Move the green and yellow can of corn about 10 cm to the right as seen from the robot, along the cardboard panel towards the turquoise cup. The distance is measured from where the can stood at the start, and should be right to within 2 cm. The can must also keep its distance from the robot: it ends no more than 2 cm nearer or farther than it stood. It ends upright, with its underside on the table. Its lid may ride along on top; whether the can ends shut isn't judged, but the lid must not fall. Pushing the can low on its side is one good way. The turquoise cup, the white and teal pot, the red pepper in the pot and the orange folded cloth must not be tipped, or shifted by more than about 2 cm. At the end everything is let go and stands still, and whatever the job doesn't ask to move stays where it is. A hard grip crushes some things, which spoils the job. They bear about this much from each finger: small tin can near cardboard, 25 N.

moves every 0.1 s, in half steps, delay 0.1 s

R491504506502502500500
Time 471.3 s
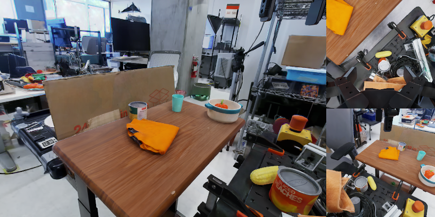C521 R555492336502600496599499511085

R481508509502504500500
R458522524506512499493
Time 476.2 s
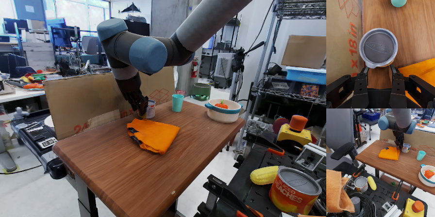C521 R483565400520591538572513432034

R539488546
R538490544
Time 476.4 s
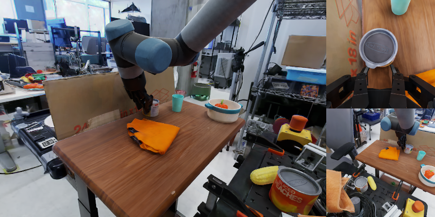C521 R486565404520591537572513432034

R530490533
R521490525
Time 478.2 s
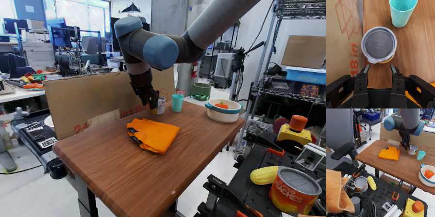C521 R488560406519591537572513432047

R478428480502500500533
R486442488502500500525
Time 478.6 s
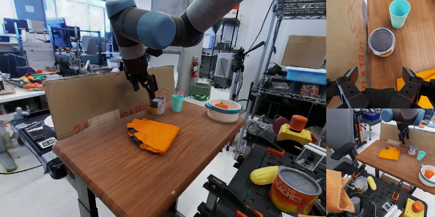C521 R485550403519590538572513432084

R496490499
hold
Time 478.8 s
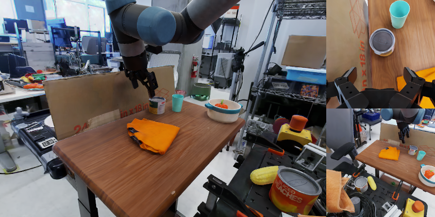C521 R485549403519591538572514432085

hold
hold
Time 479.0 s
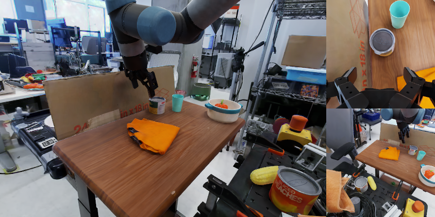C521 R485549403519591538572514432085

hold
hold
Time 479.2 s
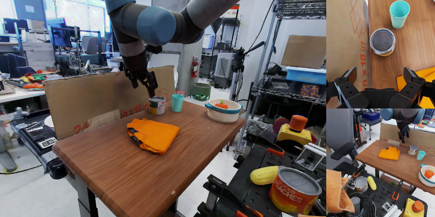C521 R485549403519591538572514432085

hold
hold
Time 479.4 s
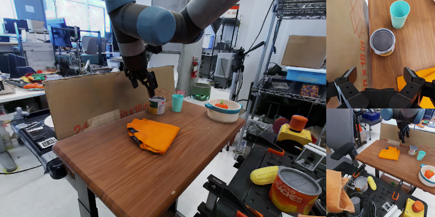C521 R485549403519591538572514432085

hold
hold
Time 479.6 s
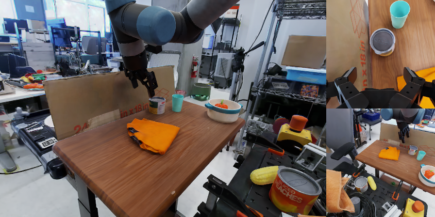C521 R485549403519591538572514432085

hold
hold
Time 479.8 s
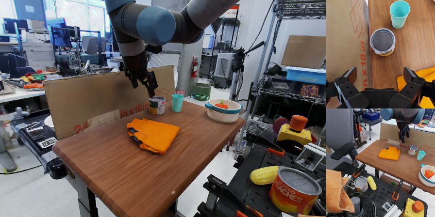C521 R485549403519591538572514432085

hold
hold
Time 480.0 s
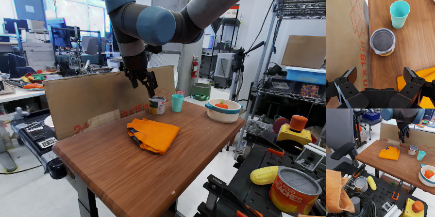C521 R485549403519591538572514432085

done
